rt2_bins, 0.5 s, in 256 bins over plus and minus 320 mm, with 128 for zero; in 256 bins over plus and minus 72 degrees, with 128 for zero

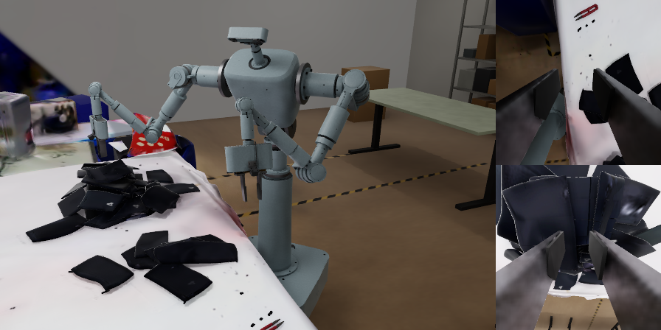R 306 -767 244, -1 1 -100, -53 -85 0, 32. L 599 160 311, 18 16 -97, 68 -74 0, 44. Base. Head 0 66. Camera 1817 714 912, -85 -40 -34, -42 91 0

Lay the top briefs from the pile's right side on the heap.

0 128 128 131 128 128 128 163 128 128 128 128 128 128 127 128 128 128 128 128
